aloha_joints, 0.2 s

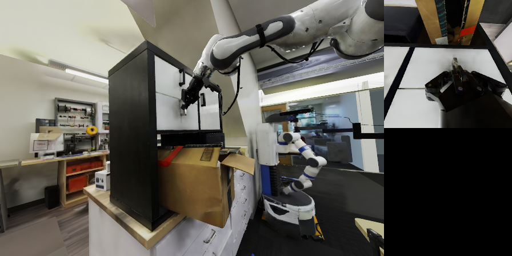R joints -28 11 33 -89 -12 139 9, 769 28 511, 64 0 -77, 0 100 0, 14. Camera 380 524 370, 57 -82 5, -82 -57 -5
[-0.481, 0.197, 0.579, -1.546, -0.214, 2.418, 0.151, 0.16]

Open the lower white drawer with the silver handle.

[-0.491, 0.173, 0.582, -1.570, -0.195, 2.421, 0.142, 0.00]
